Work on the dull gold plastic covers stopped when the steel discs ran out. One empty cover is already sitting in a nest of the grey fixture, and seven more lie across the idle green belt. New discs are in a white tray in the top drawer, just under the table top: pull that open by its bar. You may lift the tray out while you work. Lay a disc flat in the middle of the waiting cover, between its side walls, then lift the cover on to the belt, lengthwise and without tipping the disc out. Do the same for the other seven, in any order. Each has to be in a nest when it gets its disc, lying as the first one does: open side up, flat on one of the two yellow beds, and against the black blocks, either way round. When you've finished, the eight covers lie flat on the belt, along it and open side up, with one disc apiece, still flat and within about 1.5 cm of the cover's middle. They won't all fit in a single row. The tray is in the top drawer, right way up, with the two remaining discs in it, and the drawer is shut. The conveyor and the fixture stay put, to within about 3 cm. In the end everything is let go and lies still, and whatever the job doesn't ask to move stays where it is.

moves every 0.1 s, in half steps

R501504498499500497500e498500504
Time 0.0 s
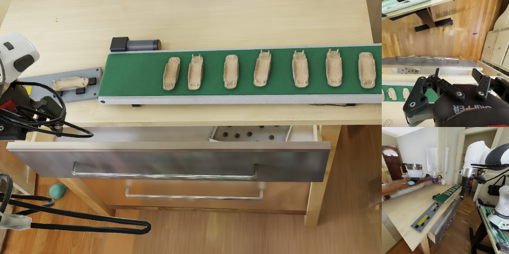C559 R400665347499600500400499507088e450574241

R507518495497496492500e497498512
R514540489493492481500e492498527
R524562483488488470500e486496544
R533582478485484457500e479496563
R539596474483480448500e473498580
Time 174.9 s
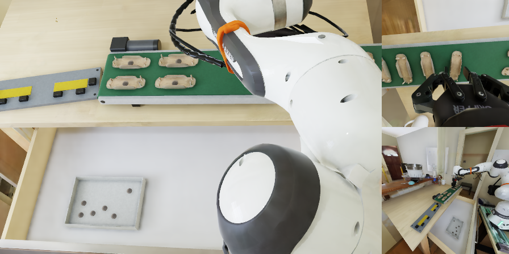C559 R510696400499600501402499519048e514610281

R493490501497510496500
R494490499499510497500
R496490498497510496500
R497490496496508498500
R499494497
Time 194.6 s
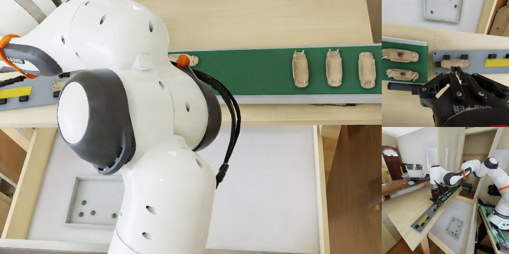C559 R388698411500600505400500501014e468611319

R488554503487492498490
R488526492491492500490
R490502489494492499490
R489486486494490499490
R489480486496490498490
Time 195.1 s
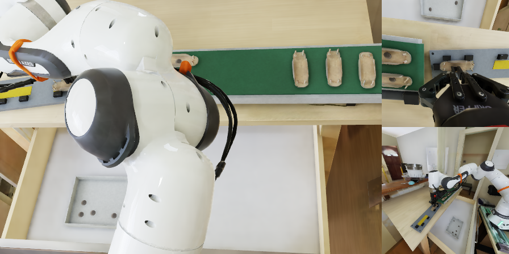C559 R388706412499600502400499501014e467617322

R490480484496490498490
R488482483495492497490
R493484483495494497490
R496486485495496497490
R499490488
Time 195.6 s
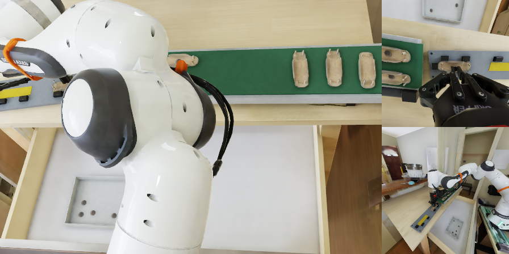C559 R387704411500600501400500497014e466617323

R502494492
R503496495
R504498497
R504498497
hold
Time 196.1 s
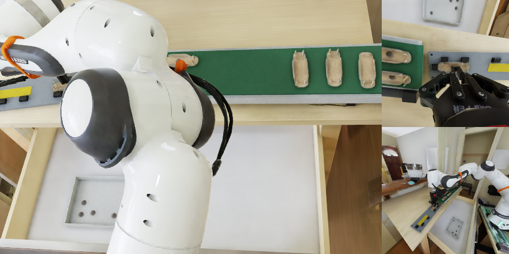C559 R386704410500600500400500497014e466616322

hold
hold
R503502499
R503502499
R503504499
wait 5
R498510499
R497520501
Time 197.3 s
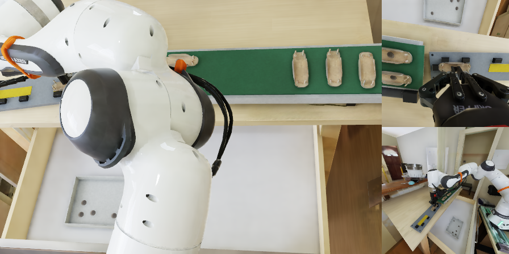C559 R387704410501600499400501497014e466616322

R497526501
R494528504
R491522505
R488516507
R487510509505500504490
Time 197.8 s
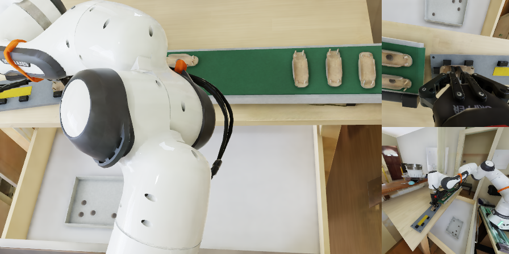C559 R388707409502600498400502497014e466616322

R487508509505500504490
R489508510505500504490
R489508510
R491508509
R494508508
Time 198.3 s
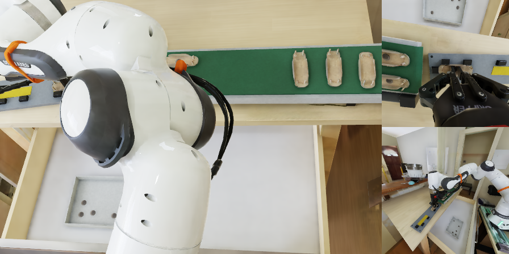C559 R387707410501600500400501497014e466617323

R496506505
R496506503
R497504501
hold
hold
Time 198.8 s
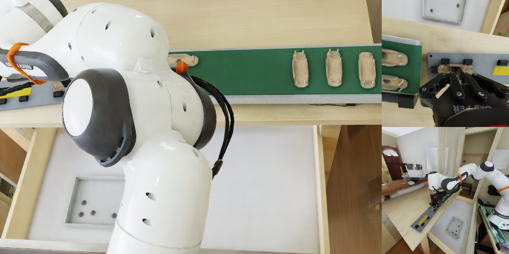C559 R387708410500600501400500497014e466617323

R498496499
hold
hold
hold
hold
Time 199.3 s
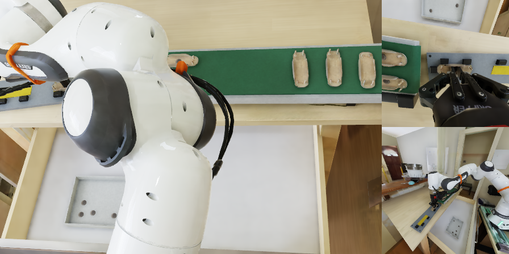C559 R386708410500600501400500497014e466617323

hold
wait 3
R500500500498500499514
R500500500498500499509
R500500500498500499509
hold
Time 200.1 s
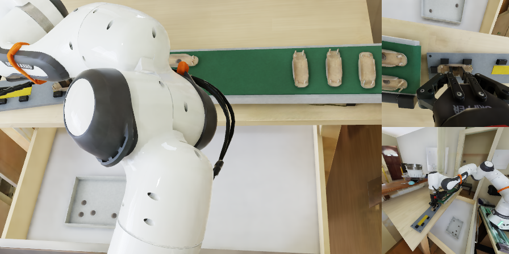C559 R387708410500600500400500497024e466618323

hold
hold
hold
hold
hold
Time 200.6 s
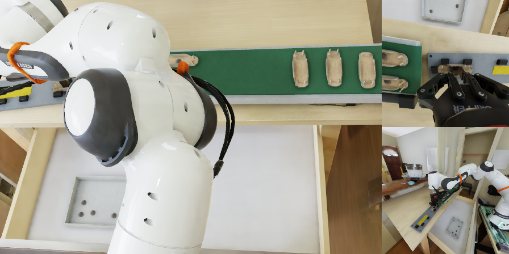C559 R387708410500600500400500498022e466618323

hold
hold
hold
R501484498
R504468500
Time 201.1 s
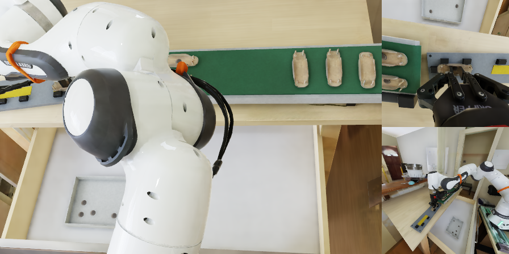C559 R386707410500600500400500498022e466618323

R503458499500496500500
R504454497500492500500
R506464496500462500500
R509474495500436500500
R511484496500410500500
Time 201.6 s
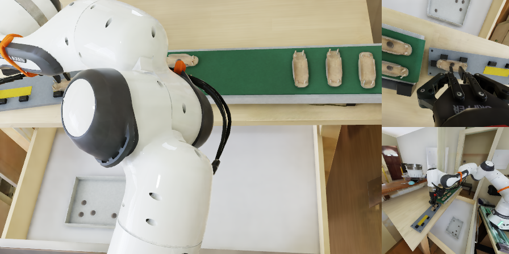C559 R385701410500600500402500479022e466617323

R512492497500392500500
R511498501502382501500
R508502502502378501500
R507504503501378503526
R505504503501376503526
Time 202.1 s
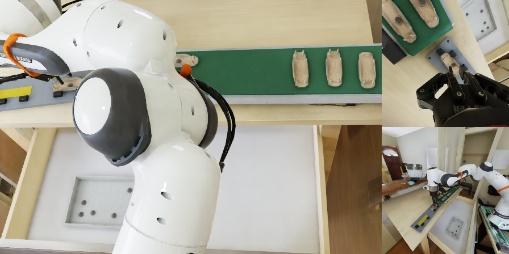C559 R386701410501600499441500419030e468620324

R505502503501382503523
R505502504501388503514
R503500504502414501505
R503500504502434501500
R503498504504460502500
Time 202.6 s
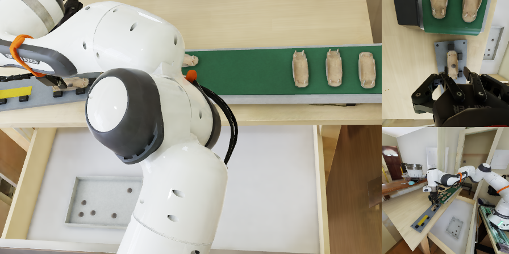C559 R387702410501600499494499400049e469623325

R502496505504476502500
R503494504504486502500
R503494504504490502500
R505494504504492502500
R505494504504494502500
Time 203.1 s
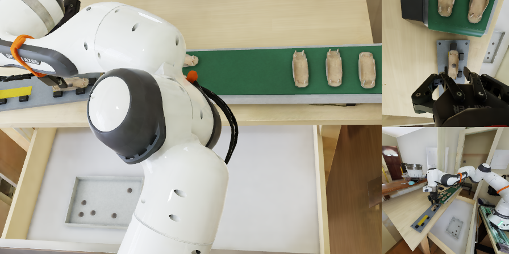C559 R387702410500600499501499400049e470624325

R504496502
hold
hold
R497504496
R497504496
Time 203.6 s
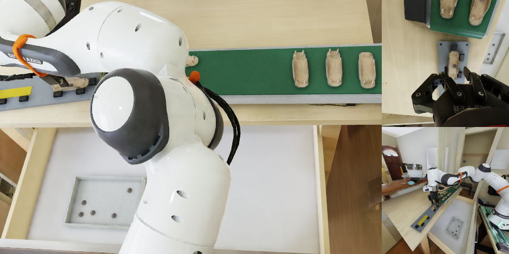C559 R387701411500600500503500400049e471624325

hold
hold
R498498504
R498498504
hold
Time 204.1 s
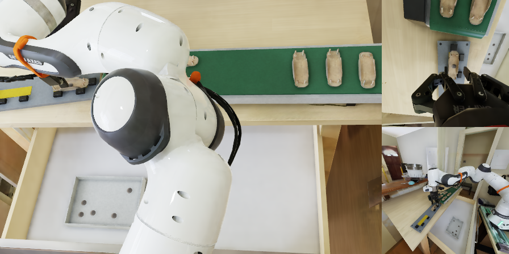C559 R387701410500600500503500400049e471624325

hold
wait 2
R500514500
R498528499498504499500
R500540500
R499548502
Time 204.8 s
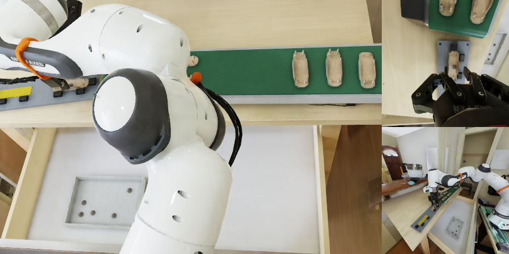C559 R387703410499600500503500400049e471624325

R498538504
R496526503
R496512503
R496506503
R496504503
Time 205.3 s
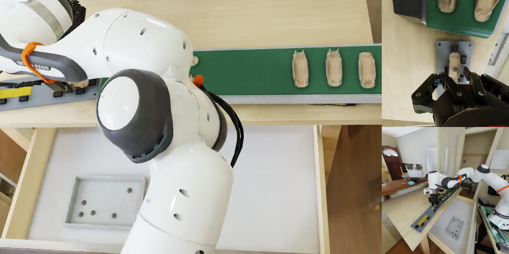C559 R387707410499600499503499400049e472626326

R496504503
R496504503501502498467
R496504503501502498467
R498504504501502498470
R501502503501500498479
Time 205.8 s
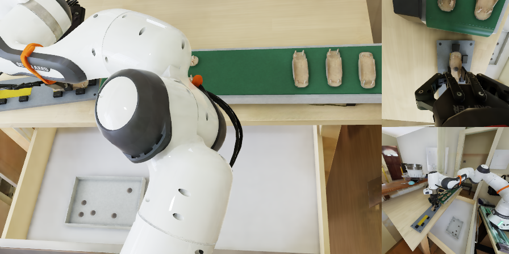C559 R387708411499600500501500400032e471626326

R501502498498500499484
R501502498498500499484
R503502499498500499484
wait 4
R500484500
R499464502
R504416500
R513368500
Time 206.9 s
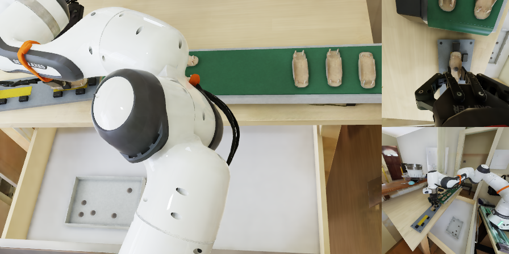C559 R386704411499600500500500400032e471625325

R556358498501500498490
R597366496
R650412492500500500490
R684454486497500501490
R701484479497500501490
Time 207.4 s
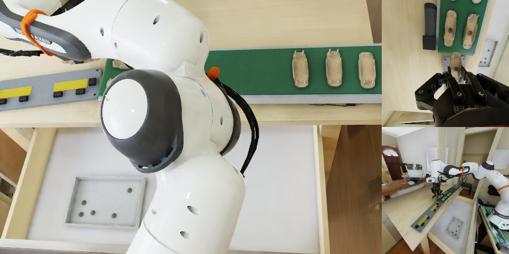C559 R407687414501600501495501400032e479617319

R700496472497500501490
R690494469
R680488471501498503490
R676484476
R674482479503498504490
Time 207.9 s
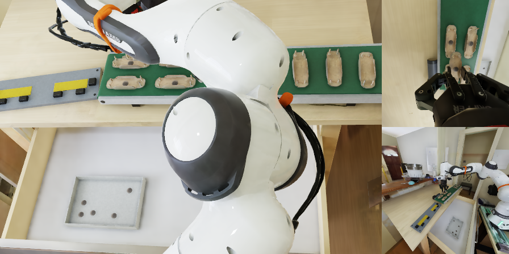C559 R445689412501600498491498400032e498616307

R675482482505498504490
R674482484505498504490
R671486486505498503490
R667490489505498503490
R630518493505496503490
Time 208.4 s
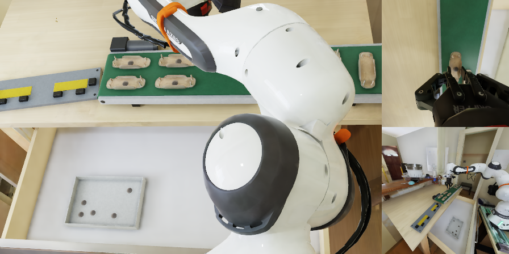C559 R480690410501600497487498401032e509616296

R598544500505496503490
R549552508507494503490
R516548512507492503490
R498524513507492503490
R493504510508492502490
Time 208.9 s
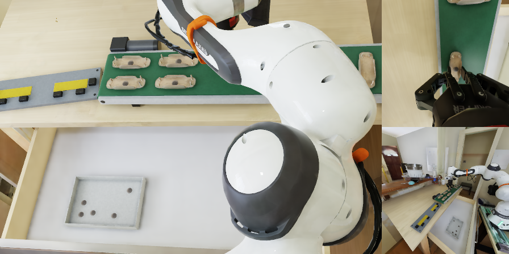C559 R490699409500600496485497401032e513620294

R495490511508492502490
R497486510508492502490
R500486509508494502490
R500486509508494502490
R499492506506494501490
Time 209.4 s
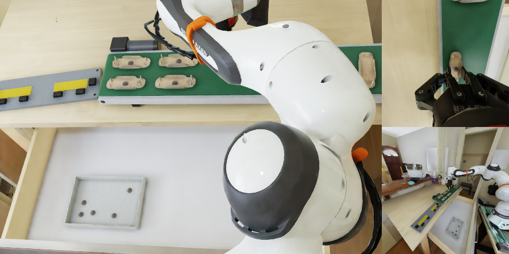C559 R489699410500600498487498401032e513621294

R499500502505496503490
R499510497
R500516496
R500514496
R499508497
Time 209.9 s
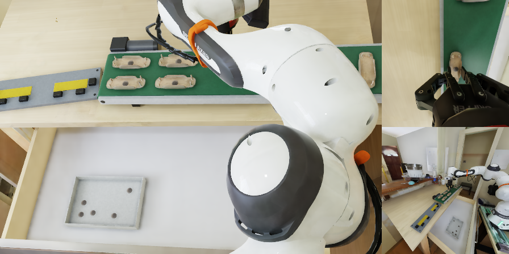C559 R489700411500600500488500401032e514621294

R499504497
hold
hold
hold
hold
hold
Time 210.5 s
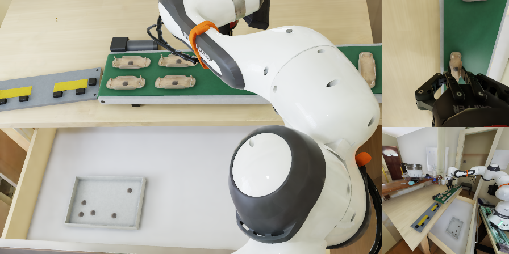C559 R489700410500600500488500401032e515622294

hold
hold
hold
hold
hold
R498502499498500499516
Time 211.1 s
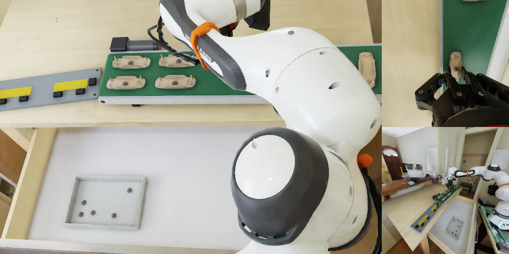C559 R489700410499600500489500401032e515622293

R498502499498500499516
R498502499498500499516
R500500500498500499508
hold
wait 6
R504480502
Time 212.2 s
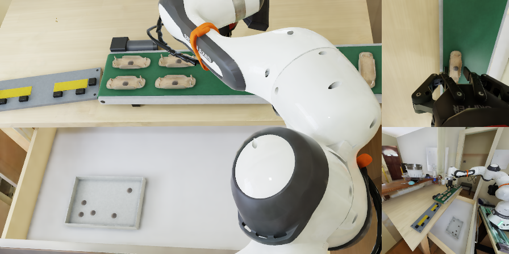C559 R489701410499600500489500401048e515622293

R504462500
R511440496501508498500
R517422493500516500500
R548428479498550499500
R575440465497582501500
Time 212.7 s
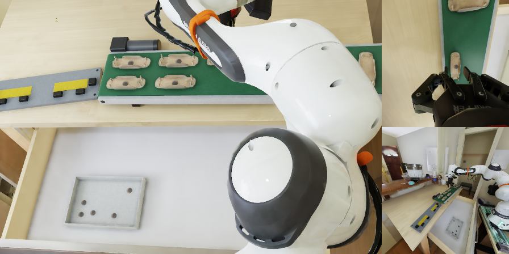C559 R493691411500600501477501403048e514620292

R597462455497606501500
R606480449497616501500
R609494448497622501500
R607500452497624501500
R603504456500626500500
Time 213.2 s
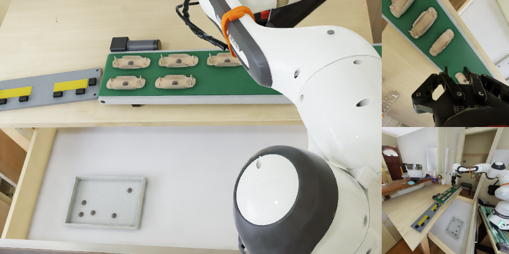C559 R514689403499600500419499442048e517615284

R603502461500626500500
R590510465501612498500
R578518471501598498500
R550526479501570498500
R526532488502546501500
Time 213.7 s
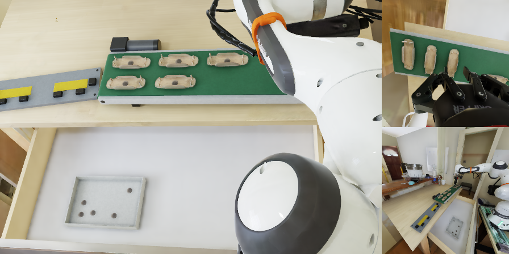C559 R530693398500600500400500497048e518614279

R508522493502526501500
R498512495502516501500
R491504496502510501500
R489502495502508501500
R489502495502508501500
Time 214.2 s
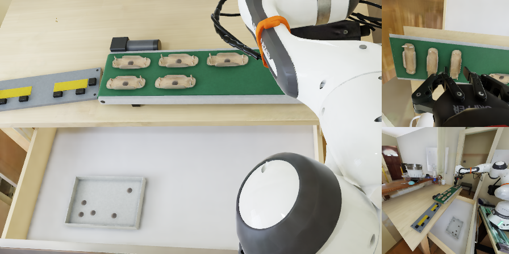C559 R531694398500600500400500503048e518614279

R489502495502508501500
R493502492500506500500
R498502490
R502500492
R503498495
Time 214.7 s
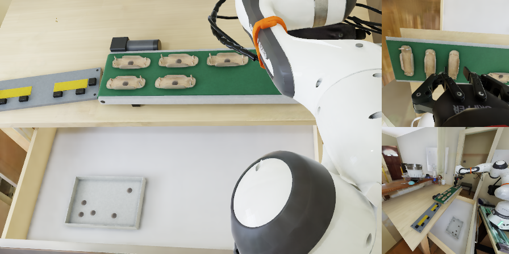C559 R530695397500600500400500506048e517612279

hold
hold
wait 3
R501514503
R501528503500502500500
R501538503
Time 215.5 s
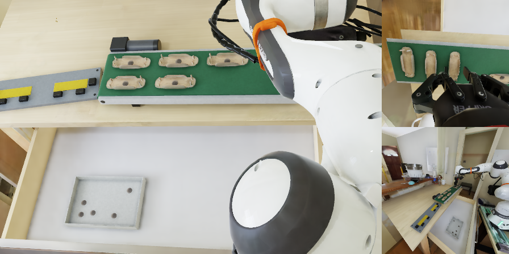C559 R530696396500600500400500507048e517612278

R500542504
R499530506
R499520511
R498510513
R498508513
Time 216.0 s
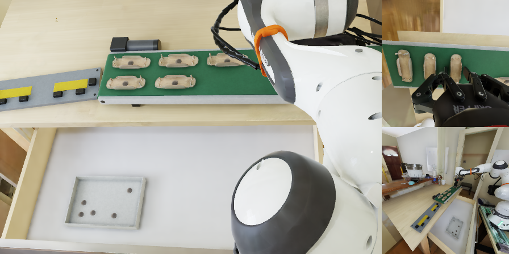C559 R531700396500600499400500507048e517612278

R498508513
R498508513
R500508513503500499468
R501506512502500501468
R501504507502500501470
R502500505502500501480
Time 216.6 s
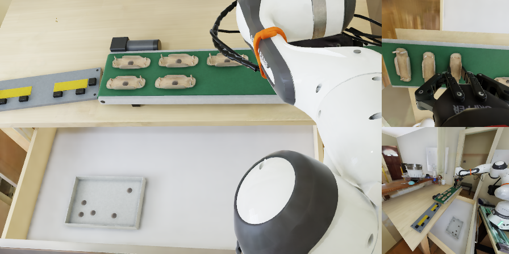C559 R530701397500600500400500507033e518613279

R503498504499500502483
R501498503499500502483
R502498501499500502483
hold
hold
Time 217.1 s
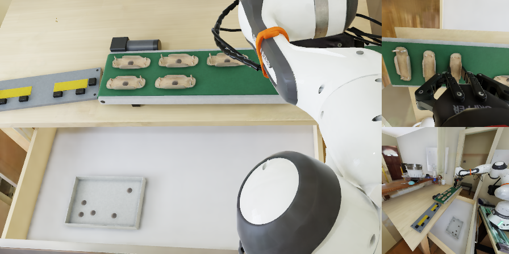C559 R531701398500600501400499508033e518614279

hold
R500500496
R500480496
R500460496
R490426497500496500490
R481402498500492500490
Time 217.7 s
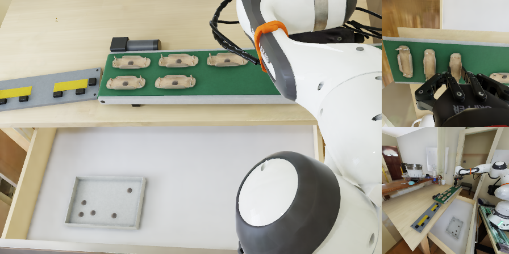C559 R530696398500600501400500507033e518614279

R429412499498476499490
R385432498498460499490
R342460497496446498490
R317484497495436497490
R308498494495432496490
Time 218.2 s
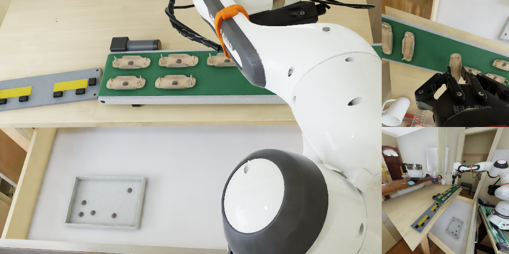C559 R505685403498600502402498480033e514611282

R308504492495432496490
R315504493498432495490
R320502496498432495490
R323502499499432493490
R324502502501432494490
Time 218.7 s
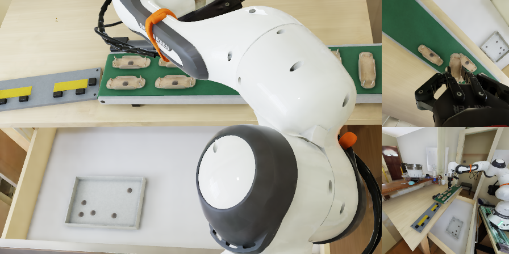C559 R466686405497600500419498442032e508610292

R325502505501430494490
R324502507501430494490
R325502509501430494490
R326504516500432496490
R326504521499432497490
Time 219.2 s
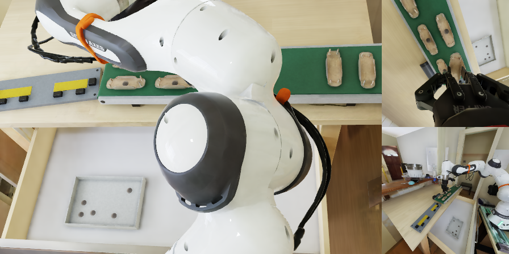C559 R429686406499600500450500413032e495611306

R326506525499432497490
R325506527498432499490
R324506529500432500490
R344524529500438500490
R364544528500446500490
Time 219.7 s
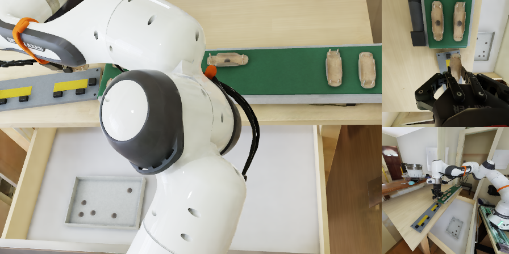C559 R397687408500600501486501401032e477616319

R415572524498462499490
R459590520498478499490
R491582518499488502490
R503564517500492504490
R503534517502494505490
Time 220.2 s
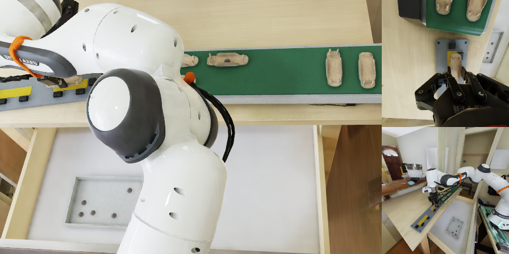C559 R386703409502600498500498400032e469625326

R499510515505494504490
R498496514506494505490
R498490514507494503490
R498490514505496503490
R498490513505496503490
